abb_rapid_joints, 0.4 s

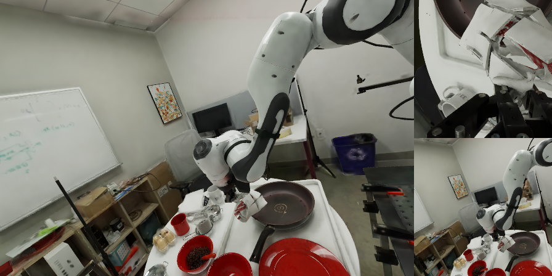R joints 26 32 -11 -107 -37 135 32, 644 92 206, 19 -48 -86, -18 84 -51, 20. Camera 260 602 626, 62 -76 -21, -77 -53 -35
MoveAbsJ [26.4,31.5,-11.1,-107.3,-37.2,134.8,32.2], vmax, fine, tool0;
g_MoveTo 19.7;

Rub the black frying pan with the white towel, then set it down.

MoveAbsJ [28.7,40.1,-9.0,-94.3,-35.2,129.3,31.0], vmax, fine, tool0;
g_MoveTo 0.0;
